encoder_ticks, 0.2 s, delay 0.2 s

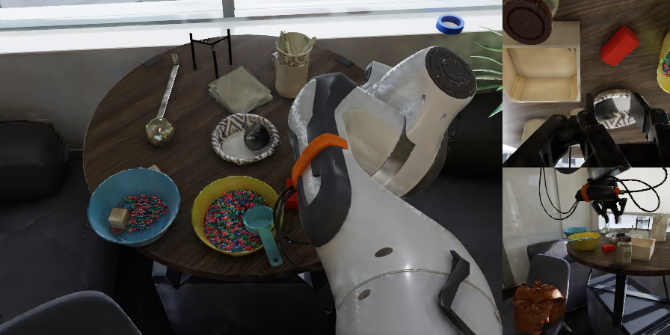R joints -18 2 -22 -107 26 129 -55, 544 -381 159, 48 2 -88, -4 100 1, 42. Camera 144 -2 779, 55 -31 -78, -50 -87 -1
1838,2070,1792,829,2345,3513,1425,42

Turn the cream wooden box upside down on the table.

1807,2121,1786,771,2602,3637,1187,40
